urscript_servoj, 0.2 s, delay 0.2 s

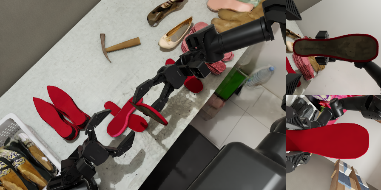R joints -87 -69 125 -107 -36 -56 18, 328 -44 308, 0 100 -1, 86 0 50, 51. L joints -10 42 -23 -109 25 -21 -57, 346 13 277, 3 -100 1, -87 -3 -49, 108. Camera 235 46 958, 18 -18 -97, -72 -69 0
servoj([-1.5115, -1.2007, 2.1800, -1.8692, -0.6302, -0.9689, 0.3172]) # right
rq_move(135) # right
servoj([-0.1702, 0.7344, -0.4078, -1.9056, 0.4279, -0.3596, -0.9893]) # left
rq_move(0) # left

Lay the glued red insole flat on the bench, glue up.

rq_move(162) # right
servoj([-0.1876, 0.7054, -0.4314, -1.9095, 0.3976, -0.3339, -0.9731]) # left
rq_move(67) # left
